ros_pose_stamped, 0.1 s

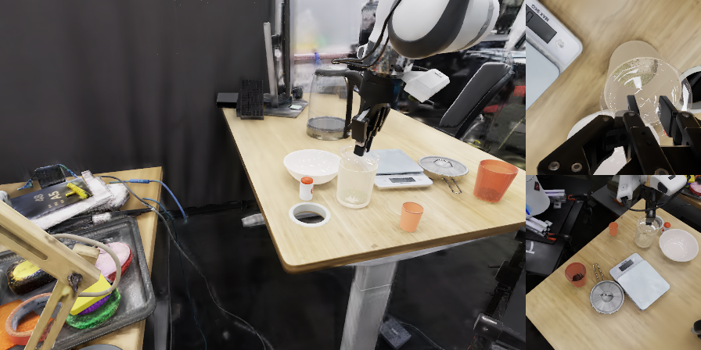R 512 -42 140, 12 1 -99, -11 99 0, 26. Camera 207 528 411, 65 -58 -48, -67 -74 -2
pose: {position: {x: 0.5124, y: -0.0425, z: 0.1396}, orientation: {x: -0.055, y: 0.997, z: 0.003, w: 0.063}}
gripper: {position: 0.0265}

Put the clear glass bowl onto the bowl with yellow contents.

pose: {position: {x: 0.5109, y: -0.0423, z: 0.1366}, orientation: {x: -0.055, y: 0.997, z: 0.004, w: 0.062}}
gripper: {position: 0.0000}
